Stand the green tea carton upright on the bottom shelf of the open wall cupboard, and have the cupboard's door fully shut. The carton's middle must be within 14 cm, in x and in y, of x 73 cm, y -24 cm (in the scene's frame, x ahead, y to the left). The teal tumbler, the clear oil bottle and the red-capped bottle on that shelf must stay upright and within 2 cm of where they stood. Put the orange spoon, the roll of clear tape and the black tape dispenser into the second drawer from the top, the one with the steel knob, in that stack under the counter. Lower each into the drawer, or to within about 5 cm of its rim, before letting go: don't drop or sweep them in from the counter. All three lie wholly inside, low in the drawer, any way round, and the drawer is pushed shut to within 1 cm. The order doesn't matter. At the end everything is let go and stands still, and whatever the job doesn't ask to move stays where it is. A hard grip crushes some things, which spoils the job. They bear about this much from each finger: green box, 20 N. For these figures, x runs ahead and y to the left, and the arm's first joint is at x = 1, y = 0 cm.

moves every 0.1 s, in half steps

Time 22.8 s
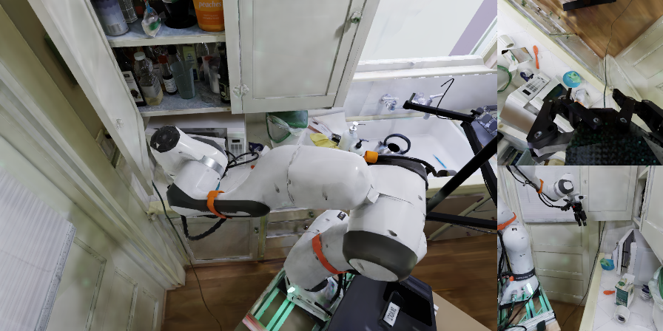C551 R453688376499596528428519433088e558599304

R522508516501500502500
R546516535500498504500
R567522549502496506500
R581522560503496508500
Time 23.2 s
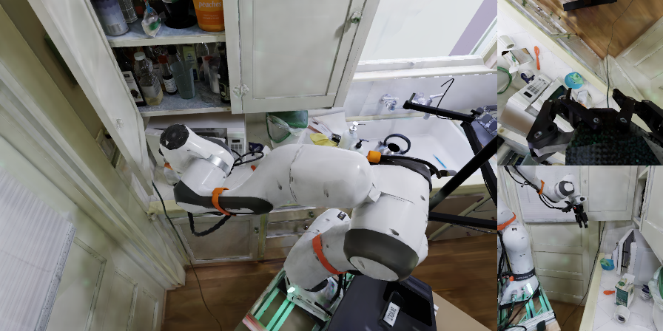C551 R457691380498596527428518433088e560599303

R585520559505496508500
R586518556505494508500
R585520555505494508500
R586520556505494508500
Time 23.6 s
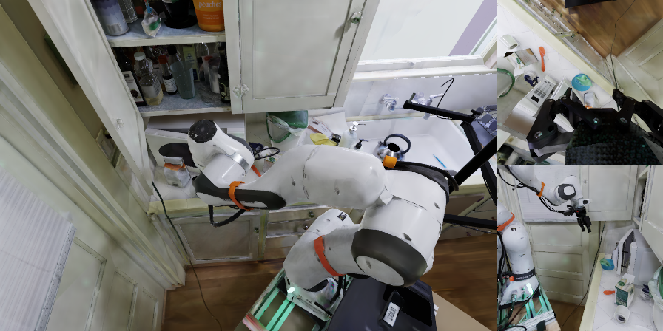C551 R469695389495596527428515432088e565600301

R586520556507494507500
R586520556507494507500
R586520556507494507500
R583520556507494507500
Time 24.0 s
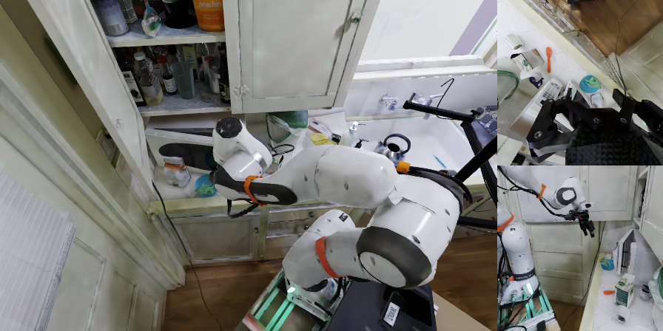C551 R481699397491596528428513432088e568601299

R583520556507494507500
R583520556507494507500
R583520556507494507500
R582520557507494507500
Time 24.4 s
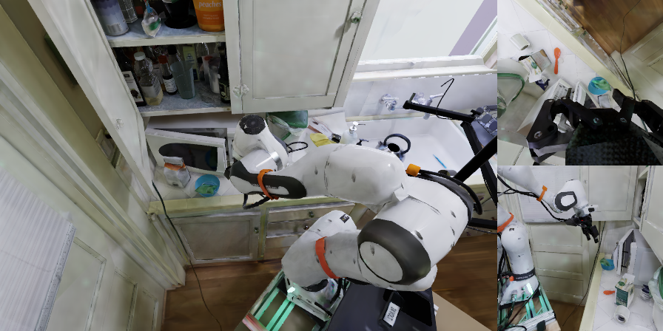C551 R492702406487595529429511431088e570602299

R582520557507494507500
R581520555506494506500
R579522556506494506500
R580524558506494506500
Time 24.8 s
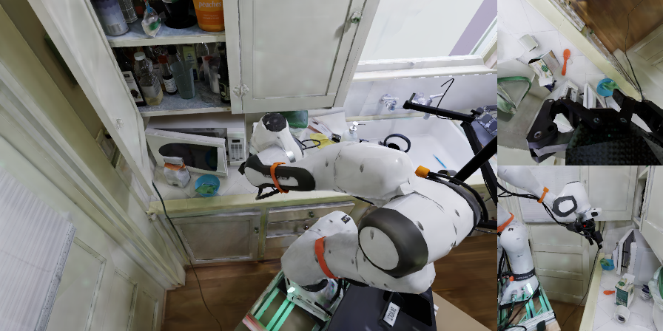C551 R504706413483594530429509430088e572602300

R578526559506494506500
R578528562505494504500
R578528562505494504500
R576528563505494504500
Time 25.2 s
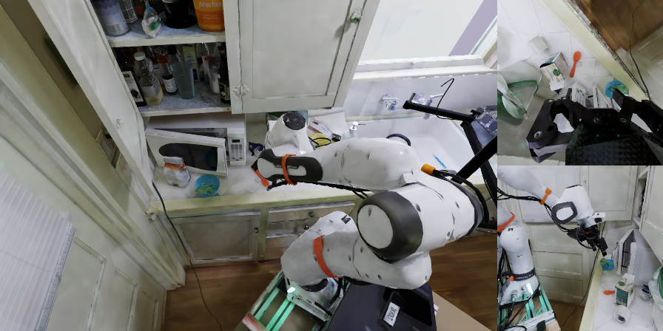C551 R516710421479593531430508429088e574602304

R575526566505494504500
R572524568503494505500
R561522565503494505500
R542514554503494505500
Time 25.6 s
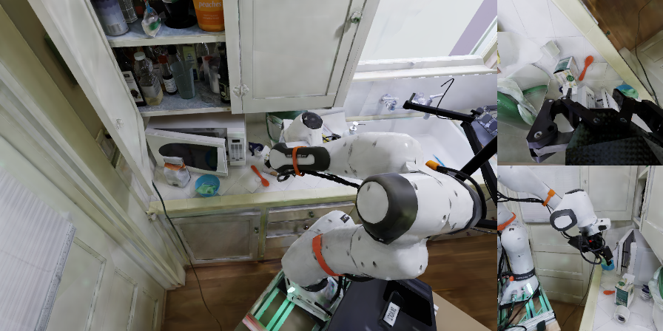C551 R528714428476592532431507428088e575601310

R534512549502496503500
R528510544
R527508542502496503500
R523506540
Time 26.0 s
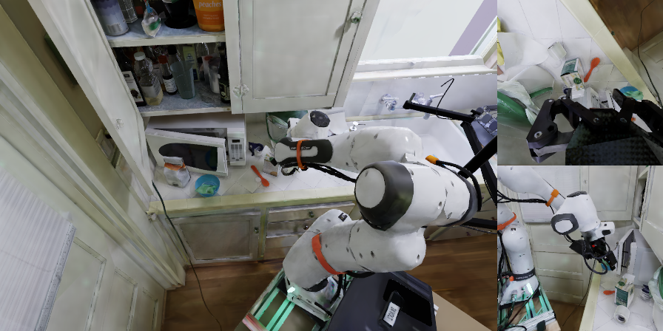C551 R534716433475591532432506427088e576601314

R520504535
R515502531
R511502528502498503500
R511502528
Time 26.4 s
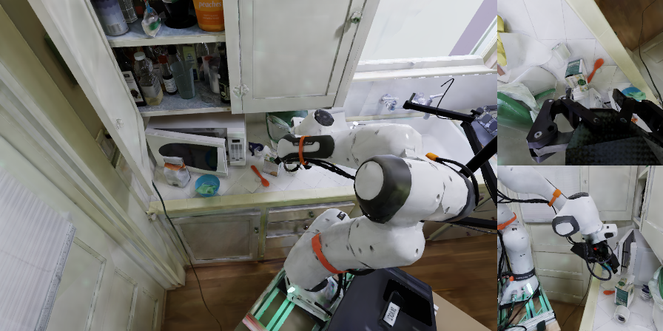C551 R537717435474591532432506427088e576601317

R511502528
R512500526
R507498522
R503496519
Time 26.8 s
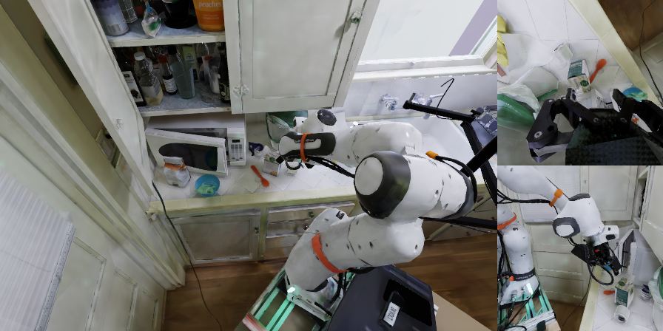C551 R539718437473591532432506427088e577601319

R498496515
R496496517
R495496515
R497496514
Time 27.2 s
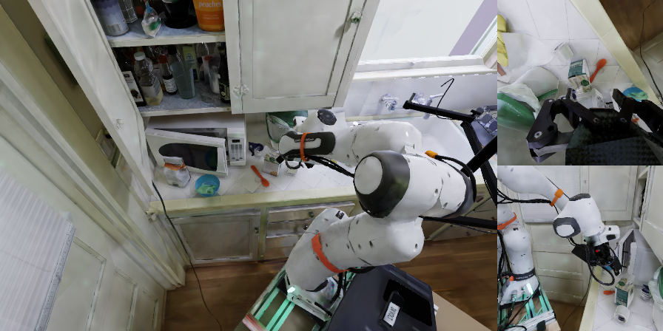C551 R538718437473591532432506426088e577601319

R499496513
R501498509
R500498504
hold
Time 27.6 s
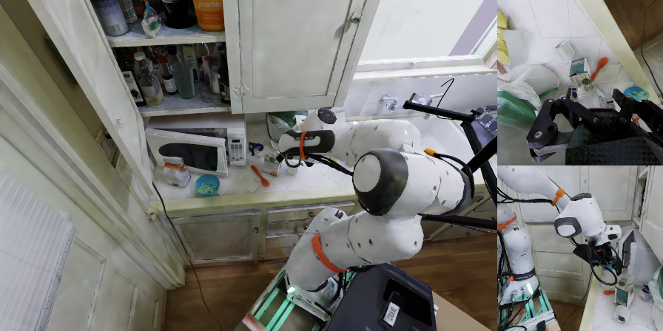C551 R538717439473591532433506426088e576601320

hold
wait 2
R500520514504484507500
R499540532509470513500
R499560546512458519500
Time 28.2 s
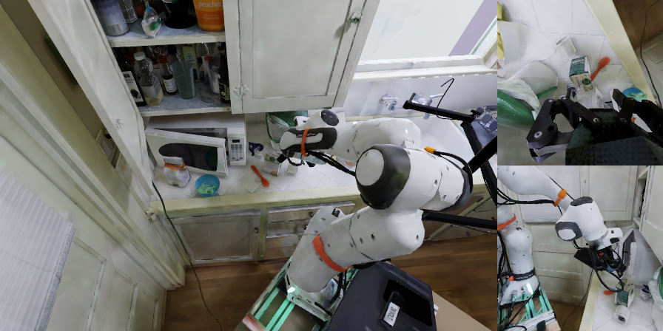C551 R538720440469589532437506423088e579602323

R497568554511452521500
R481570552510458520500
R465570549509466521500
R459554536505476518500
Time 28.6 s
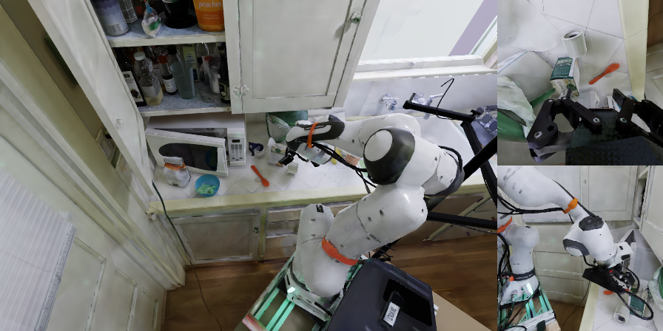C551 R540731448458586529454507412088e588609338

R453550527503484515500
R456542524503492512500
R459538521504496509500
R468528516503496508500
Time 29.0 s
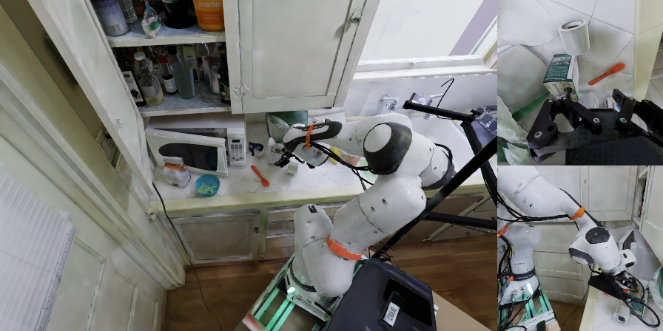C551 R535738451453584527458506409088e592614347

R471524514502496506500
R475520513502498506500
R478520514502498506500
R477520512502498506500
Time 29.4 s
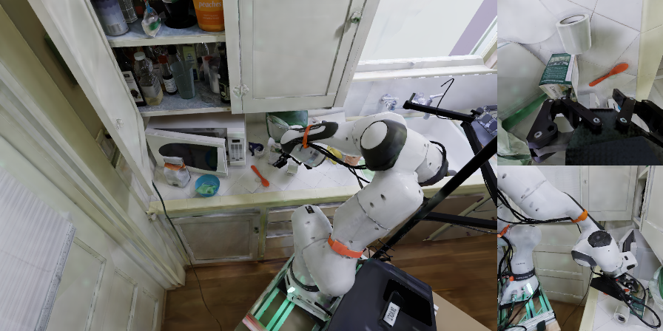C551 R533742452453584527459506409088e592616351

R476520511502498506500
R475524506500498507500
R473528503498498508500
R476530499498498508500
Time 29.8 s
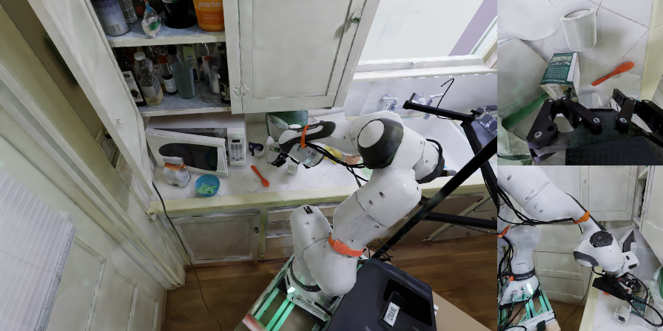C551 R532742455454584529458509409089e591617354

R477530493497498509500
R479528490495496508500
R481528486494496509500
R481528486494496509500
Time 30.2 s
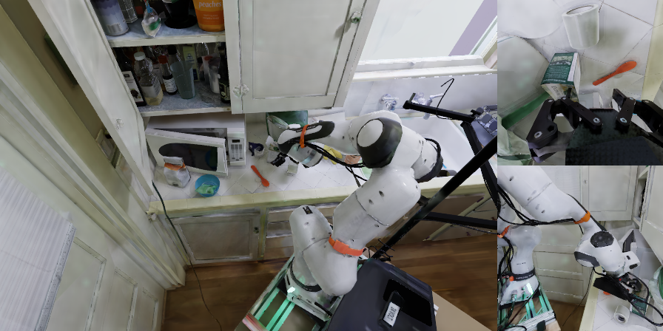C551 R531742456454584530458510410089e591617354

R483528485494496509500
R483528485494498509500
R483528485494498509500
R483528485494498509500
R483528485494498509500
R483528485494498509500
R483528485494498509500
R483528485494498509500
R483528485494498509500
R495502484496498505500
R506474484498498504500
R523458492500508504500
R541444497502518506500
R551460505501530509500
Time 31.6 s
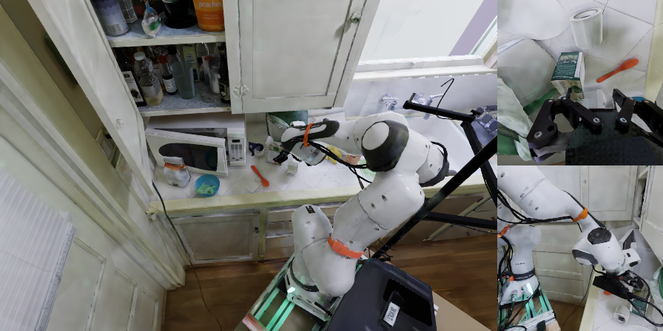C551 R536737458455582534454511412089e592616351

R551480513500540512500
R540506522501546513500
R526522526503546515500
R512528523503538515500
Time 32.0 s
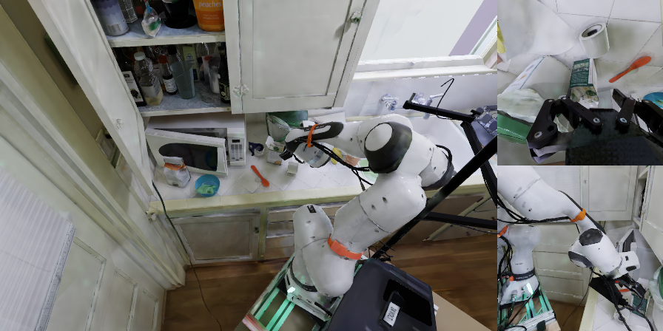C551 R545736462461580545436511424089e593616349

R496532519501528516500
R485532517500518514500
R481530515500514512500
R482526516500510512500
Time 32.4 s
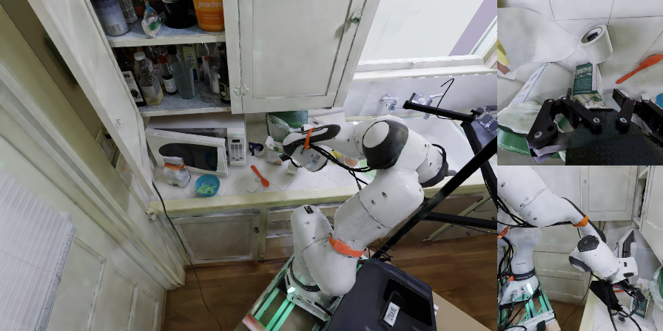C551 R545741463463579549429510430089e594619353

R481522519500508512500
R483520518500508512500
R484520520500508512500
R484520520502508511500
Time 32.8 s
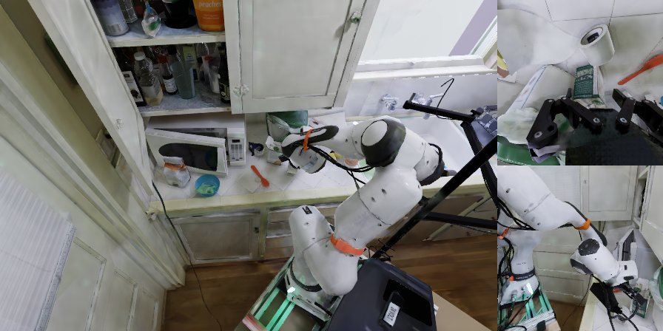C551 R545743464463579550428510431089e595621356

R483514518502508511500
R483510514501506509500
R483506511499504510500
R486504511499504510500
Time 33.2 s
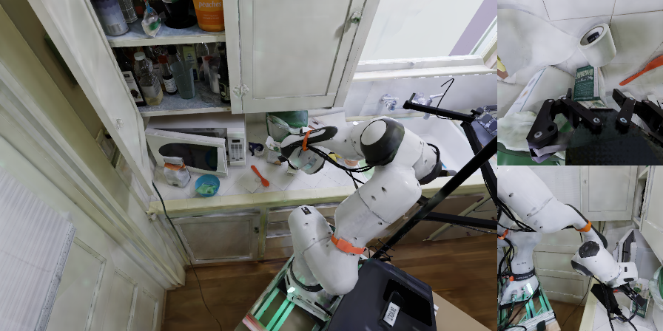C551 R545745465464578550427509433089e595622358

R488502510501504509500
R487502509501504509500
R487502509500502507500
R490502506
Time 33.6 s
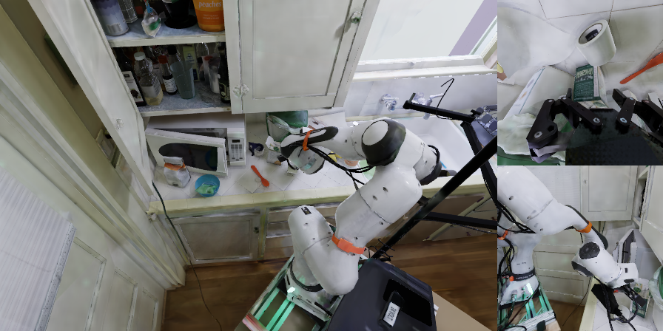C551 R544745466462577551426507434089e597624358

R493500504
hold
hold
hold
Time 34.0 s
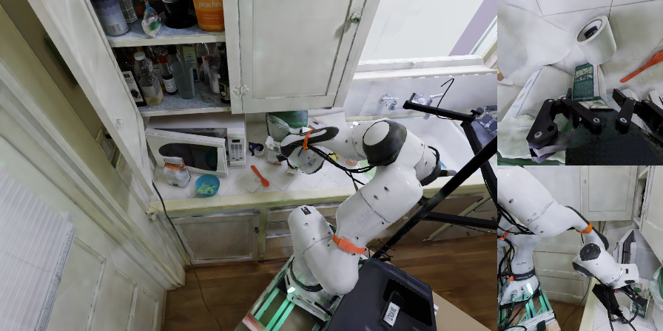C551 R543745467461577551425506434089e597625359

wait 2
R492502510
R484508522502496499500
R474514531502494499500
R471516536500492500500
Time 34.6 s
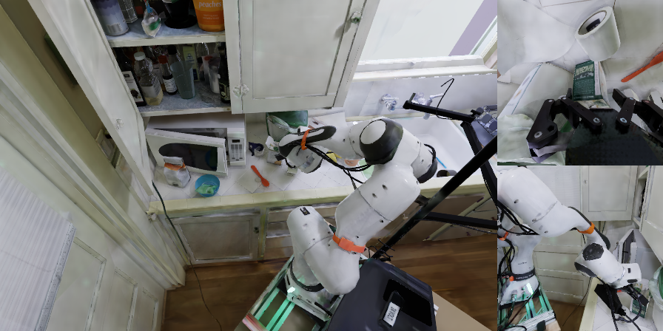C551 R541746469461577551427507432089e596626361

R469518534501492502500
R472516530499492503500
R478514517499494503500
R484510505
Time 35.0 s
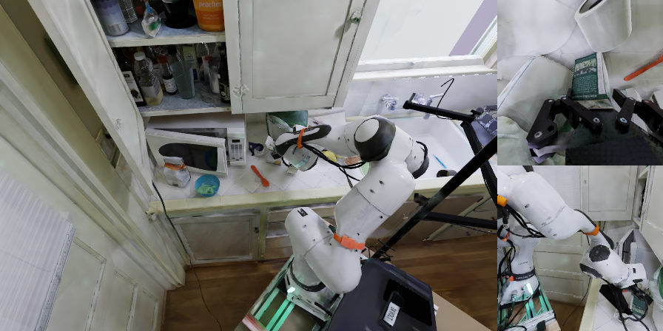C551 R536748473459576550428507431089e595628366

R485508488
R484506475
R481504462
R477504453
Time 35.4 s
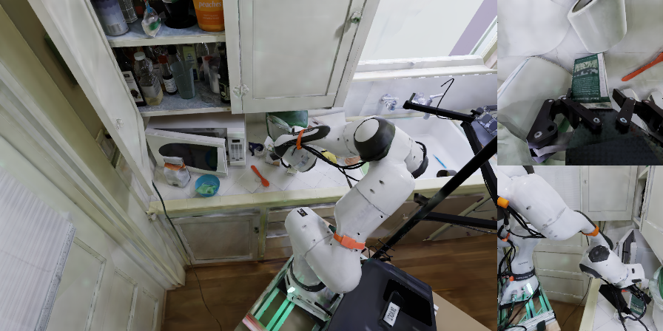C551 R534749471459576550429507430089e595629366

R474500448500502500500
R473498446500506500500
R474496448500510500500
R476496451499512498500
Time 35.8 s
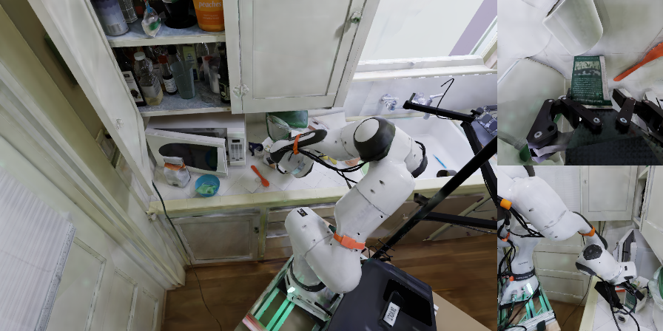C551 R530749466459575552427507432089e594628366

R479496456497514499500
R488496467496510498500
R493496471495510496500
R497496473497510495500
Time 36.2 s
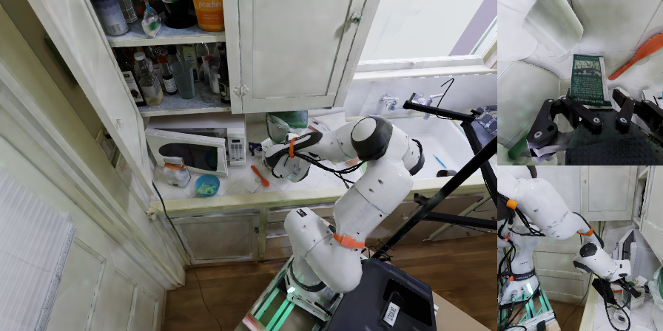C551 R527749463461575553424506436089e593628367

R496496472497512495500
R492498469497512495500
R491498468497512495500
R496498472497510495500
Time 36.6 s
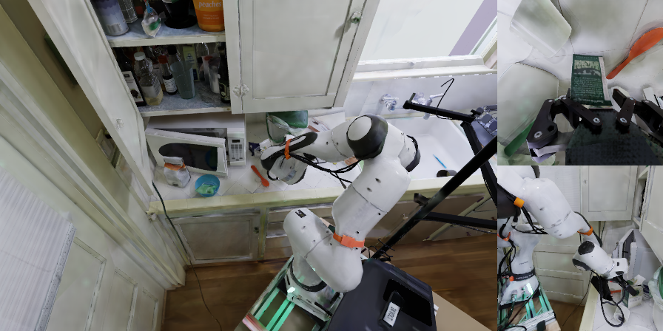C551 R525749461463575555421506439089e590627368

R504498476497508495500
R509500480497504495500
R513500482497504495500
R512500485497504495500
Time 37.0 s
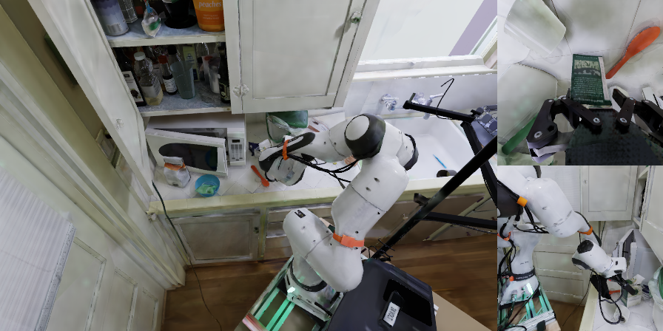C551 R524749460465575556420506441089e589626369

R512500485
R509498487
R503496491
R501496494
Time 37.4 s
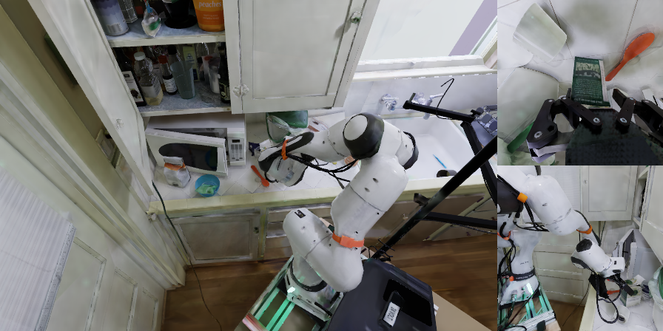C551 R526749458467577555419507442089e587625368

hold
hold
hold
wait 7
R501498509496502500500
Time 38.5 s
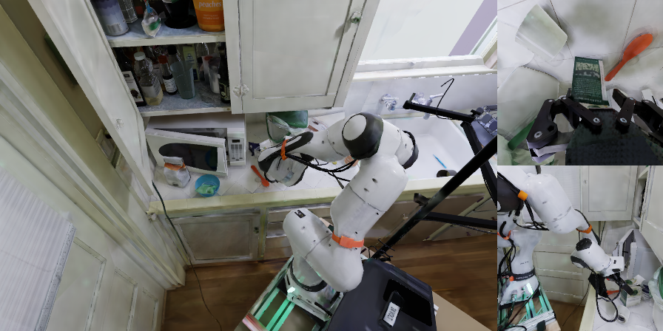C551 R526748458468577555419508442089e586623368

R504494517491504497500
R499486524485508495500
R492478531482508490500
R494476528486506490500
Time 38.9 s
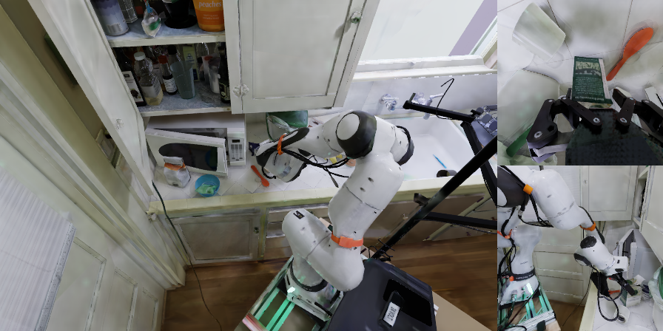C551 R525749460470580552417504444089e581621368

R499478520492504491500
R505482511496502493500
R514494503495502496500
R515500502493500497500
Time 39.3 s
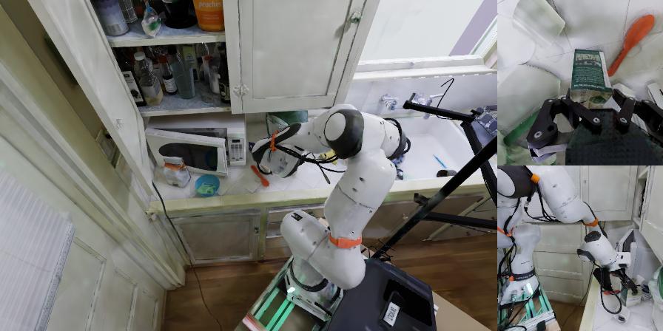C551 R524746462473581551416506446089e574617367

R513502501493500497500
R507498503
R502494503
R497494502
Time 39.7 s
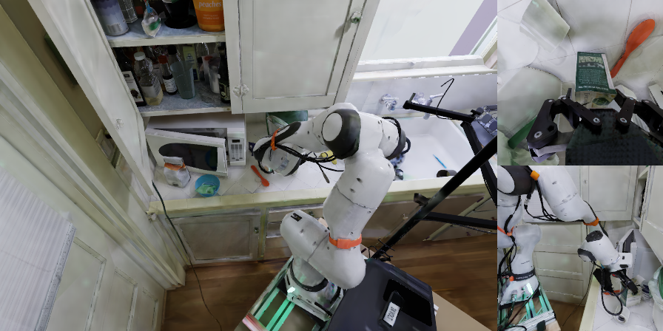C551 R525746462473583549416506445089e572616366

hold
hold
hold
R502504499
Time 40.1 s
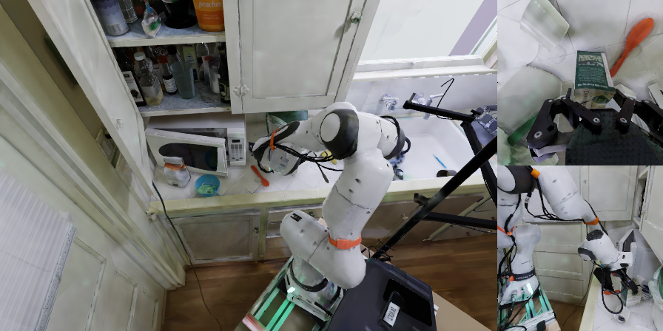C551 R525746462474583549416506445089e571615366

R502504499
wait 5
R499502498501500502475
R499502498501500502475
R500502500501500502478
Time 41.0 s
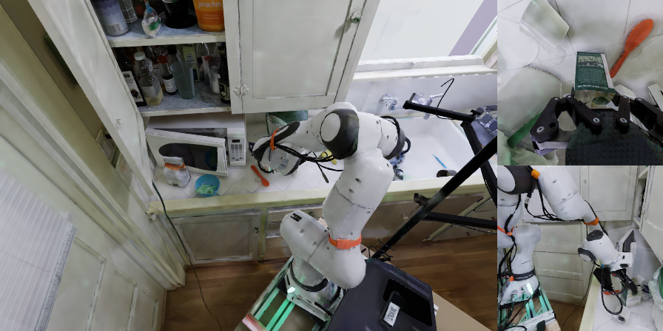C551 R525746462474583549416505446075e571615366

R500500500503500501489
hold
hold
hold
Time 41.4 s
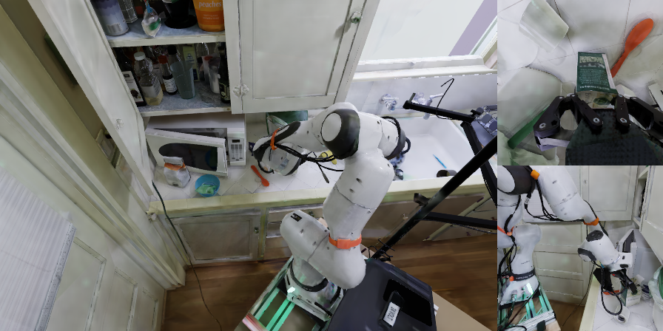C551 R525746462473583549416505446064e572615366

hold
hold
hold
hold
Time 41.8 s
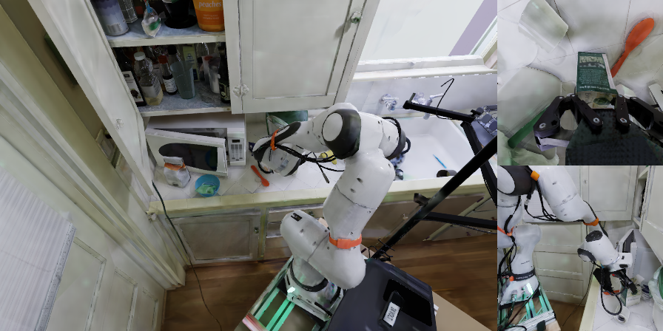C551 R525746462473583550416505446064e572616366

hold
hold
hold
hold
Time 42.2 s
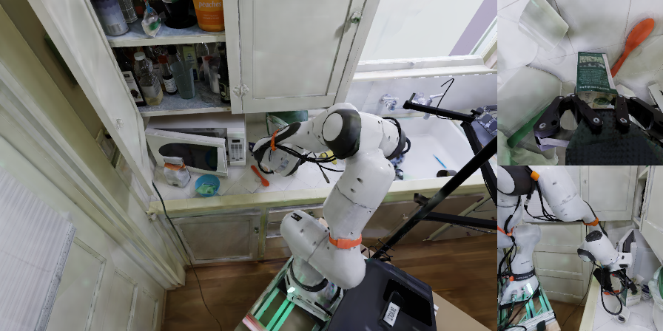C551 R525746462473583550416506445064e573615366

hold
R507464488
R514428477
R521398465
R527390454
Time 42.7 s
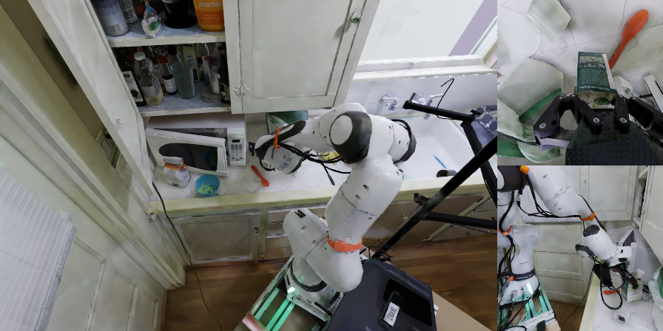C551 R525738462471580552416505445064e575613361

R528424451491500494500
R524470456487502491500
R514506463487502491500
R503518472487502494500
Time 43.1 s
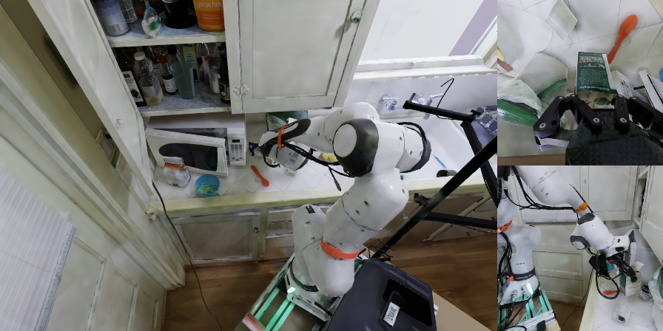C551 R528726458472580553417508445064e573605347

R498518478489502498500
R498516482490502499500
R499514484490502499500
R500512488492502498500
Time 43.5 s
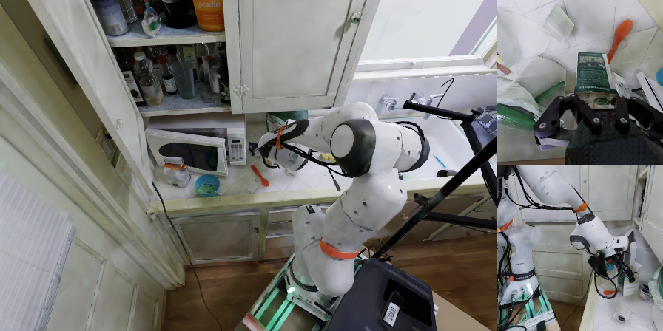C551 R528728457472581551417506445064e572605347

R500506493
R501502497
hold
hold
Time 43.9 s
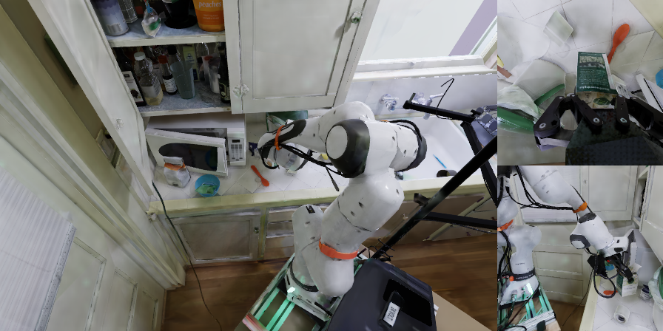C551 R528728456474583549416506446064e569604346

hold
hold
hold
R489458479500494504500
R480418458501490509500
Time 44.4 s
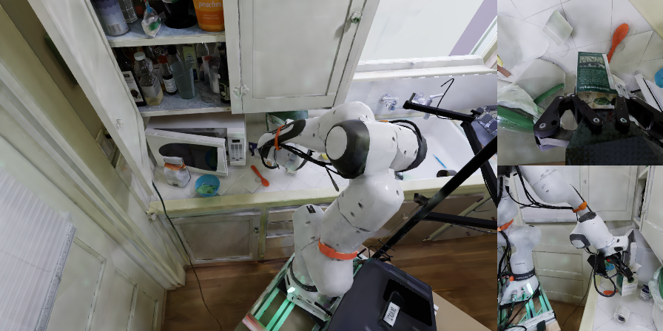C551 R528728456474583549416506445064e568604346

R476382437500486512500e533474351
R477358420500484512500e542480317
R475340409501484513500e552494296
R481362422502486511500e550500326
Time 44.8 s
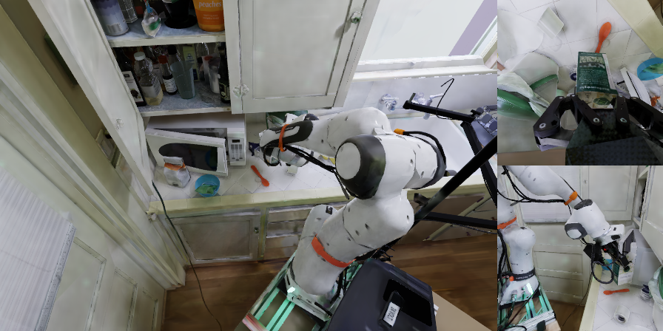C551 R524716450468583546419502441064e570600332

R480348418505486511500e558514316
R470344420506490513500
R456348421504492514500
R434356433503498512500
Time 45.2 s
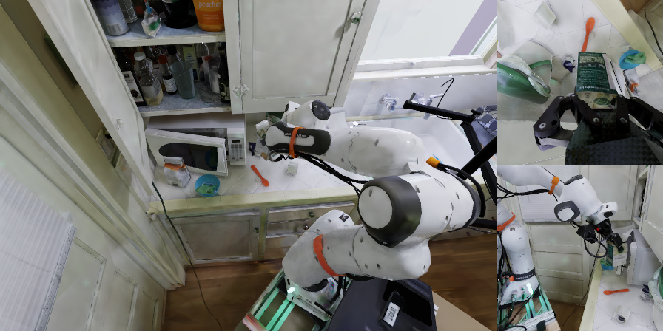C551 R520695441462581545422499437064e575602309

R418366446504502509500
R401382468503512505500
R390394487501518502500
R396416508499522498500
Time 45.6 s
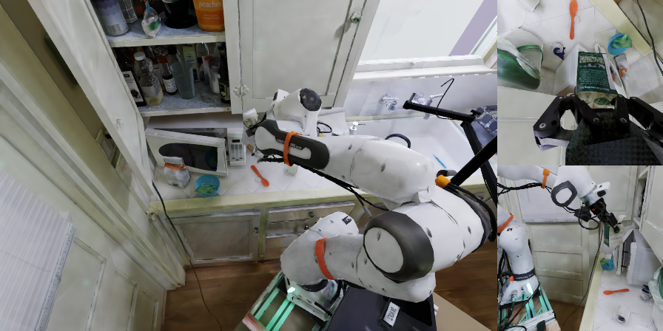C551 R503674434461578550420498441064e574604297

R404436521500522496500
R415452533498524494500
R441472533497518495500
R438476537497518495500
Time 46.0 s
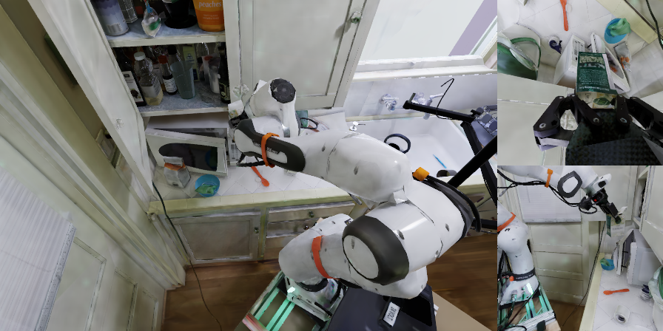C551 R492666435467578554414500448064e565601297

R433472540497520495500
R421466544498522494500
R433472536498518497500
R429470538498518497500
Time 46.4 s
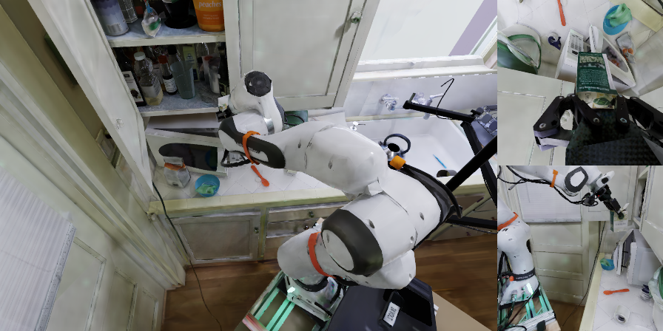C551 R481662439475578557410502457064e556599301

R427470542498520497500
R418462543500522496500
R429470538498518497500
R426470540499518498500
